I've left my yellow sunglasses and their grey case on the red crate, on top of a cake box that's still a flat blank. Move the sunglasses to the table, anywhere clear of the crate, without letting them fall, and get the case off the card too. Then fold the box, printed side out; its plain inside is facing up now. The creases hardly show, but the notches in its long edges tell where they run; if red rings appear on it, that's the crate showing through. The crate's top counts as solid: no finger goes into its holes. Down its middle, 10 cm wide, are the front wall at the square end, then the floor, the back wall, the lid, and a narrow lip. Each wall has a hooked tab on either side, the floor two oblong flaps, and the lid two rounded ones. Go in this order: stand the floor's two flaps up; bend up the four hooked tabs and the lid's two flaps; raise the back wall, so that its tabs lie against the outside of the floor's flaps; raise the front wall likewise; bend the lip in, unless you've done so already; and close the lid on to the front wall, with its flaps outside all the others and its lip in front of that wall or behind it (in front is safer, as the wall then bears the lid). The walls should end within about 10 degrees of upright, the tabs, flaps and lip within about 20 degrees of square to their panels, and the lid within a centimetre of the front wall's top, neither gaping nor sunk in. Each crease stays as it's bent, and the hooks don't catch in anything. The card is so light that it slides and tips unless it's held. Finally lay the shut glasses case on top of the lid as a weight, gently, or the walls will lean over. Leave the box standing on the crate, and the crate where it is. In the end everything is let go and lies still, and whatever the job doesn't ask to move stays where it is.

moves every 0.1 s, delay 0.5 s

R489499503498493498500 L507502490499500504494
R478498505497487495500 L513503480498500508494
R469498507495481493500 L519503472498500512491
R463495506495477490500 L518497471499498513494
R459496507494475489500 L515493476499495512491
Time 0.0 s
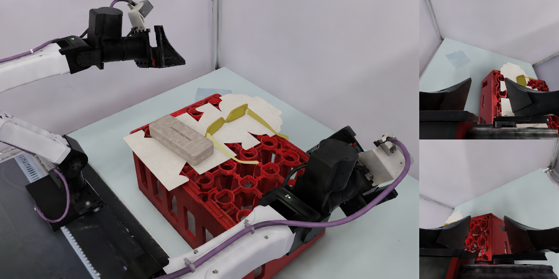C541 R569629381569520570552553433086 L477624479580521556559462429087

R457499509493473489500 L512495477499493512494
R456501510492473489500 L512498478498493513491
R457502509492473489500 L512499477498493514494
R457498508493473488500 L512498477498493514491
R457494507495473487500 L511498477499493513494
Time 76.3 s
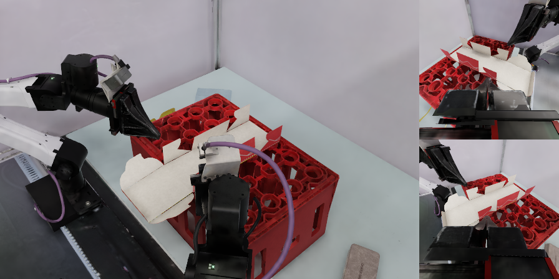C541 R499631375490509599599499510000 L469632413593509464464501407000

R507518484492513499500 L486518501502495506500
R509520486493514498500 L488518503502494505500
R509519486494514498500 L488517502502494504500
R506525488495512498500 L490525499502494503500
R506531491497512498500 L492534499502493503500
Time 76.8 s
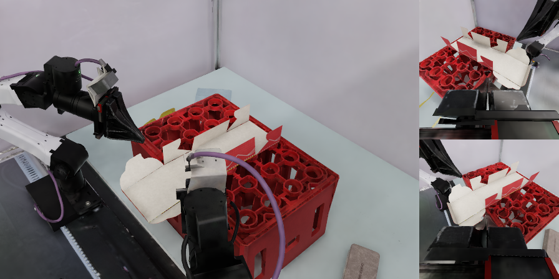C541 R493637369492522597600501508000 L462638411592519467466500406000

R506528502497512497500 L502533498502491503500
R503526510497511495500 L511527499503490503500
R502519516497509495500 L518515498502490502500
R496514518498506496500 L520510494501491500500
R495501515499504497500 L517499493501494500500
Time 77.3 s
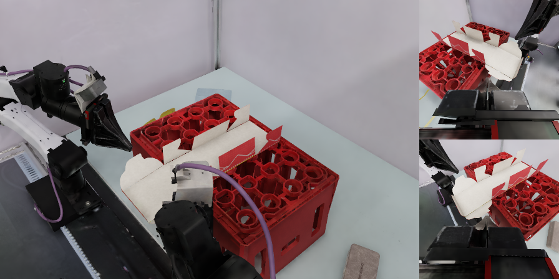C541 R488642364494525597600504505000 L456642407591520463462499407000

R494488511499501497500 L514488494500495499500
R493485509 L512483494499496499500
R494481510 L512477493498496497500
R495491508 L511482494498496497500
R495498507498499497500 L510489494499497497500
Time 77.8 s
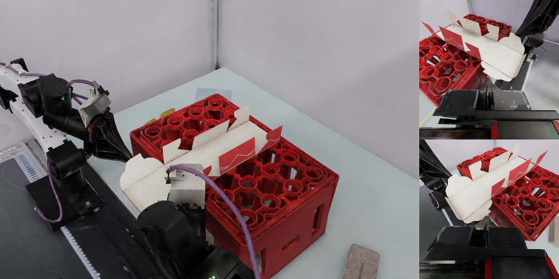C541 R488645369503527596600502496000 L459646404592524469468500405000

R496501505498498497500 L508493496499497498500
R497501504499498497500 L507494497498497498500
R498501504499499497500 L506493498498497497500
R499501502499499497500 L505493499498497497500
R500502502499499497500 L505494500499497497500
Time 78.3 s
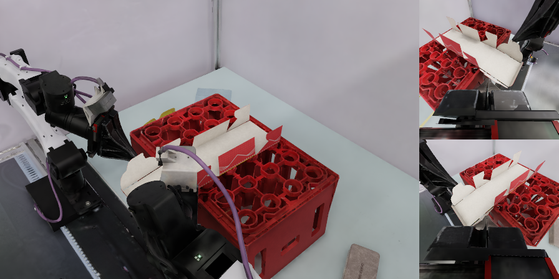C541 R485639372504528596600502495000 L462641401592525470468501405000

R501503501499499497500 L504495500499497498500
R501503500 L504495501499497498500
R502503500499499497500 L504495501499497498500
R502503500499499497500 L503496501499498498500
R502503500499499497500 L502497501
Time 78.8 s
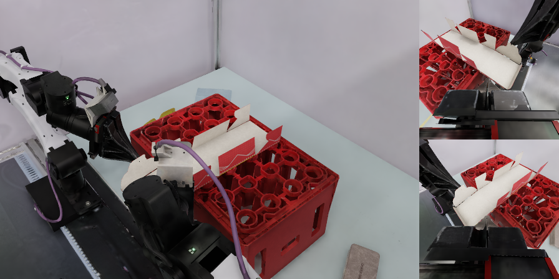C541 R484638373504528596600502495000 L463641400592525470469501405000

R501503500
R500503499
R500503499
R500503499
R500502500 L500502500
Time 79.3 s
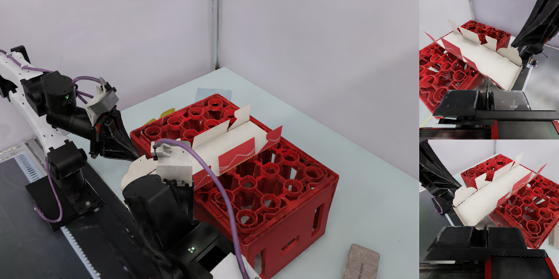C541 R484638374504528596600501496000 L464639400593523472471500404000

R500502500
R501502500
R500502499
R500502499
R500502500
R501502500
R510502489 L490502511
R517502479 L480502523
R519504477 L478503525
R526497492499500500500 L483508519507502500500
R531494510498500498500 L491515509513504500500
R534490523496498497500 L496522501520506501500
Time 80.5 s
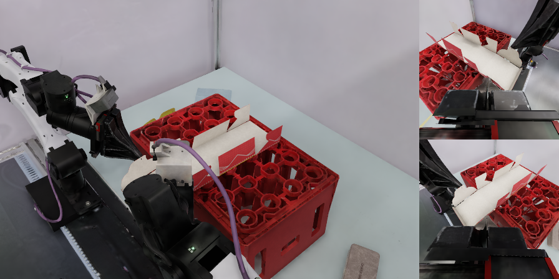C541 R485639373503528596600500496000 L464639401593522471471500404000

R524482526498489499500 L497521500521507499500
R509472528501480501500 L496521499522509498500
R502468531503477501500 L497521500522508497500
R501468532504472502500 L496519499523509496500
R503468533505469503500 L496519497524511495500
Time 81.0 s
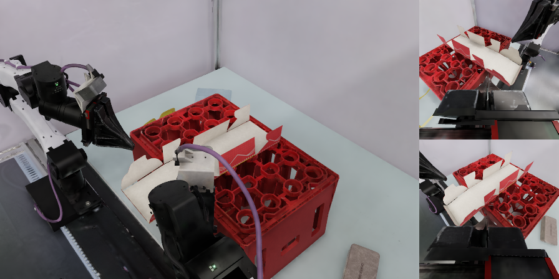C541 R499638371513530594599500486000 L459636406594517471470502405000

R501471526506472502500 L497516498521509496500
R501473525507469503500 L498516499522509495500
R501473525507466504500 L498516498523510493500
R511470528507466504500 L497518496525512492500
R517471529506466505500 L498518496526513491500
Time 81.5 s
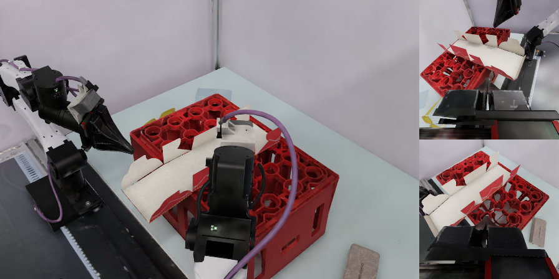C541 R512634381504537593600503494000 L458639405592520465461524411000

R510481529502465506500 L499515495526513490500
R504485525501466506500 L500515495526513489500
R489487526498471504500 L501516495525513489500
R476493527495477503500 L502515495523513489500
R470497520493483503500 L502512495519511491500
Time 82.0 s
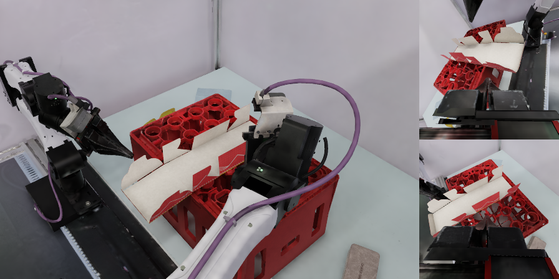C541 R523629393477537590597510521000 L457643405589521461455548424000

R465501522491486502500 L503512495518511490500
R471504525488489501500 L504513495518511490500
R479506523489492500500 L504513496515509491500
R480516522487494497500 L505514496517511489500
R481525517485496495500 L506514494518512487500
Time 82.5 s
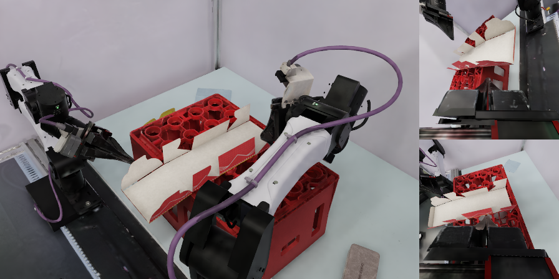C541 R524627408448540575585516550000 L458647403586522454454572448000

R480527517485497492500 L507517494520514485500
R480529518486496491500 L507517492521515485500
R485531514487498491500 L508515489521516484500
R489530511488499491500 L509513487520517483500
R492528507490499492500 L514510481519518482500
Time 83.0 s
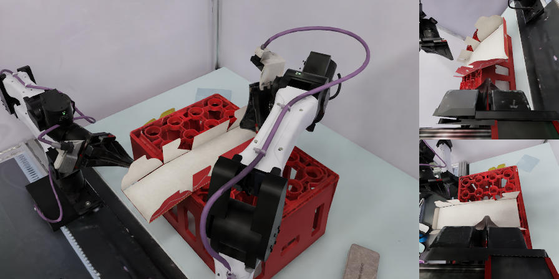C541 R517631418442549565580520556000 L459651403584521450458584465000

R494524506492499493500 L519508477517518482500
R496522503494499495500 L524505469515518482500
R497520501496500497500 L527501465513518480500
R498514500 L519491473507514482500
R497511499 L510482483502510483500
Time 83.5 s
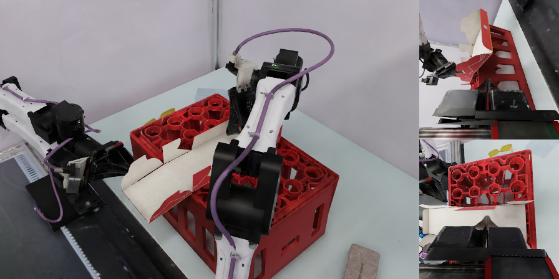C541 R510643424446564554580520557000 L463657402581520444470595490000

R498511500 L501467492498506485500
R498511500 L498463496496504488500
R497511499 L498469498498503493500
R497511499 L499469499499502496500
R498511500 L500470499
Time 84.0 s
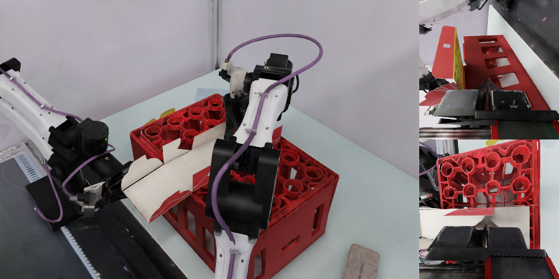C541 R510647425448568552581518556000 L472664393573525436479597513000

R498511500 L499474499500501499500
R498511499 L501475502
R498511499 L504473504
R498511499 L508472508
R498511499 L510473509502501502500
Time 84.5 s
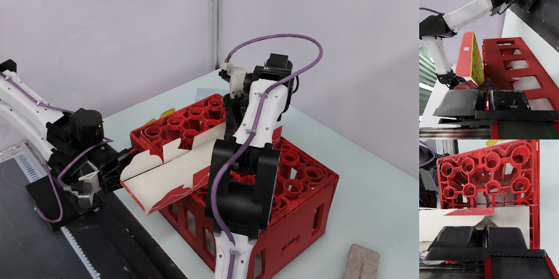C541 R510647425448568552581518557000 L472648392574509433493600506000

R498511499 L513482510503502503500
R498511499 L515488511503503504500
R498511499 L517493513502504503500
R498511499 L517495512502505503500
R498511500 L510498505502505502500
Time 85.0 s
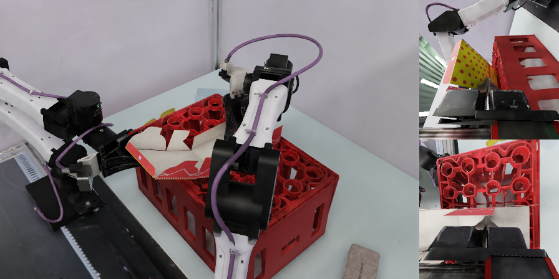C541 R510647425448568552581518557000 L475635395575507434495600505000

R498511499 L508496503501506500500
R498511499 L507496503501505499500
R498511499 L508495506500504499500
R498511499 L508491505500503497500
R498511499 L506489503500503496500
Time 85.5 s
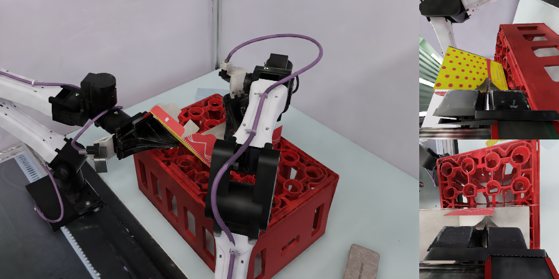C541 R510647425448568552581518557000 L483633402575512435490599507000

R498511499 L505491503501503497500
R498511499 L504491503501502497500
R498511499 L505491503501502497500
R498511499 L505491503500502497500
R498511499 L505491503500502497500
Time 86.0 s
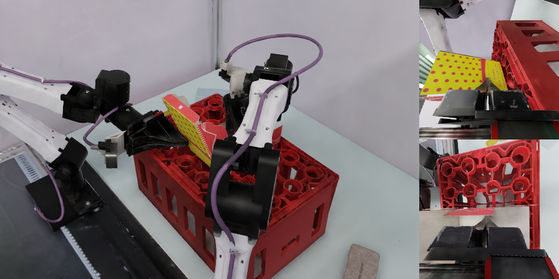C541 R510647425448568552581518557000 L487635404574514434488599507000

R498511499 L503491502500502497500
R498511499 L500492500501502497500
R498511499 L499492499501502497500
R498511499 L499493499
R498511499 L499493500
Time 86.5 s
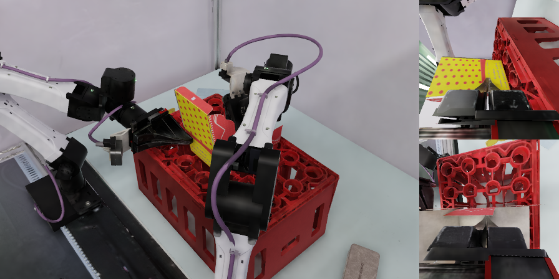C541 R510647425448568552581518557000 L489634405573513433488599507000

R498511499 L499494500
R498511499 L499496500
R498511499
R498511499
R498511499
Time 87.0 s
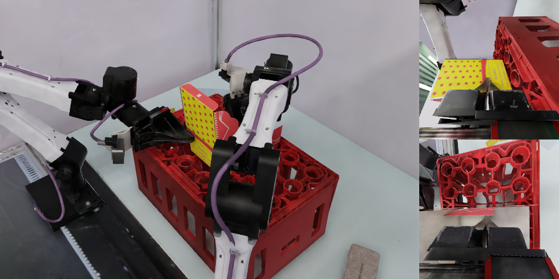C541 R510647425448568552581518557000 L490633406573512432490599507000

R498511499
R498511499
R498511499
R497511499
R498511499
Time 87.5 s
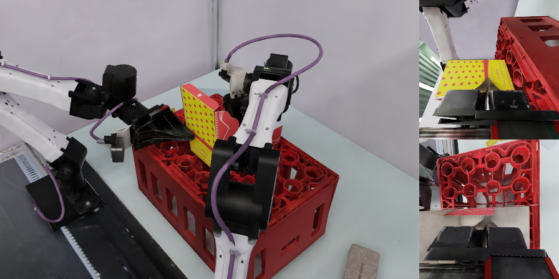C541 R510647425448568552581518557000 L489631405572511432492599508000

R498511499
R500501501498501501500 L500503496501501503500
R503492503498502503500 L499504492503502504500
R506482506499504506500 L500507489504503504500
R509473507501506508500 L502511487505504505500
R509465506502509512500 L504518487506504506500
R509460504503511515500 L507519489506504505500
R509455505505513517500 L507518490506504504500
R508453506507513518500 L507517489506504503500
R510448508510514517500 L506515488506505502500
R512440508514515516500 L506514487506505502500
R519441496515515513500 L506514488506505502500
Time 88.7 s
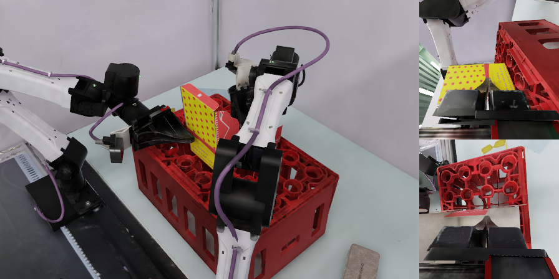C541 R514641429450565558584519551000 L490633402569516429490599513000

R524444484516515511500 L506514487506506502500
R517455481513510508500 L504512489504505502500
R519464478512509507500 L506510496503504502500
R520472477512507505500 L509507502501503502500
R520480475510507505500 L511505506501503502500
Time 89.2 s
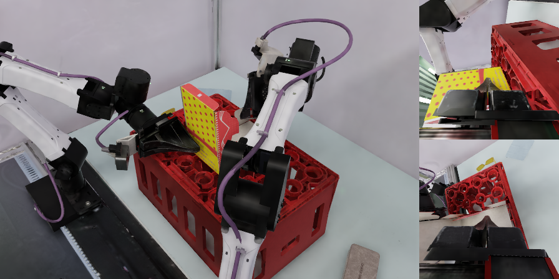C541 R523631432455553572589531533000 L493637399565522427490597521000

R526478471510508504500 L513505509
R527474471512508503500 L513505510
R523474472512507502500 L512505508500503502500
R522478482509506509500 L514506510499503502500
R521481494507505515500 L516506511499503502500
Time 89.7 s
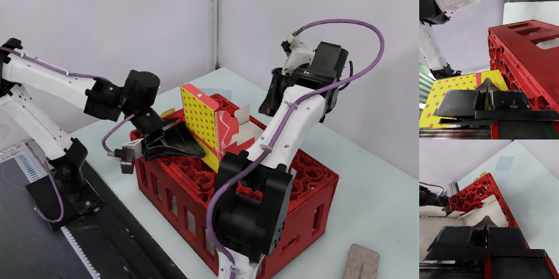C541 R534627423465545582592534521000 L497638399563524427490597524000

R522485503506505521500 L519506514499503502500
R524492507504505525500 L520504514499503501500
R527498509502505528500 L520503514499503501500
R528500508501505529500 L519503514499503501500
R527497507501505528500 L519504514499503502500
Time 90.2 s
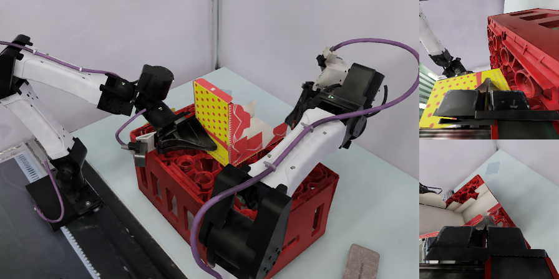C541 R545624415474537589592537511000 L503638404563525426490597524000

R527494507502505527500 L519505514499503502500
R524493508502504526500 L511507508499503503500
R523494509501503526500 L504509502499503503500
R518500512499500525500 L497509497499503504500
R514504514497498524500 L497509496499503504500
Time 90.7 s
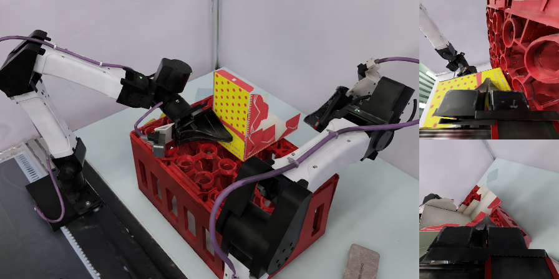C541 R557627417475529592578563501000 L512637412564524427491597523000

R509509516494496524500 L497509496499503504500
R506514516492494524500 L498508497498502504500
R501506510494495518500 L498508497498502503500
R498508508494495518500 L499507498499501503500
R495507506494494517500 L499505499
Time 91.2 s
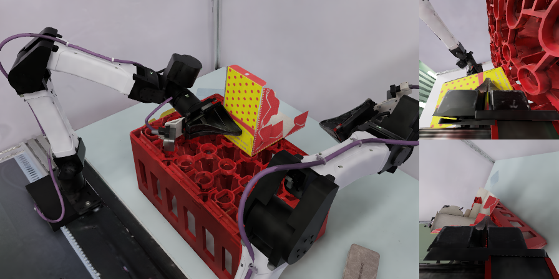C541 R567634421474525593555583493000 L516637414563523426492597524000

R496504508495494517500 L499504499
R495502507496494514500
R492503504496494514500
R491499504497495512500
R492496504498495511500
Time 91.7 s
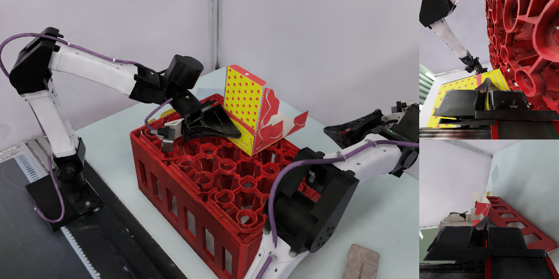C541 R572642426467527591537592486000 L515639414561524425490597523000

R493497504498495510500
R493497504498495510500
R494498504498495510500
R493498503498495510500
R493495502499495509500
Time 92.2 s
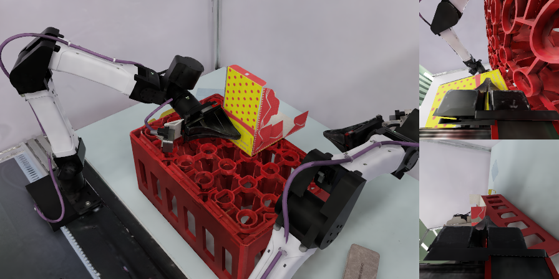C541 R573647429462528588526595481000 L515639414561525425489597523000

R492493500500496508500
R491490499501496507500
R491488499501496505500
R492489499501496505500
R492489499502496505500
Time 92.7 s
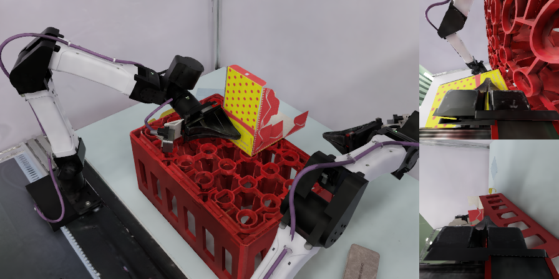C541 R574651431459529586520595478000 L515639414561525425489597523000

R493491500502497503500
R495495500501498503500
R498497500
R499498500
hold
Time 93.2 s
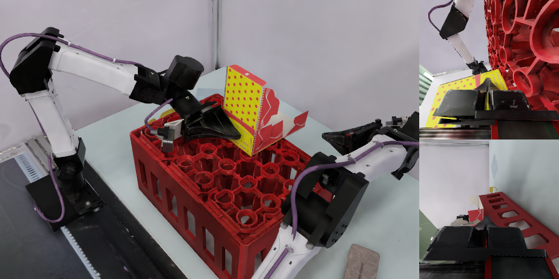C541 R572649431456527586517596478000 L515639414561525425489597523000

hold
hold
R498514503
R495528506
R490534512
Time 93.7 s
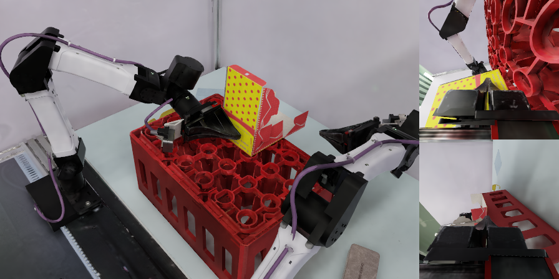C541 R571648431454526585515597479000 L515639414561525425489597523000

R485530517
R482513525503501496500
R481504529503502494500
R481499531502503494500
R482495531502504494500
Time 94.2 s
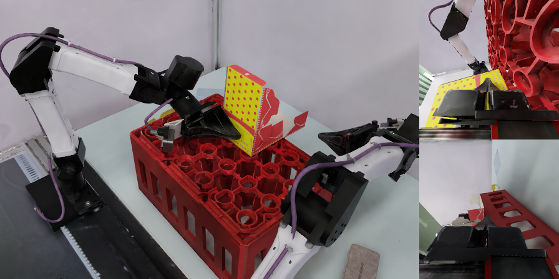C541 R569655432453526584512597477000 L515639414561525425489597523000

R490488521503505496500
R498482511505505498500
R505475504507506500500
R508467502511505501500
R506460500512505500500
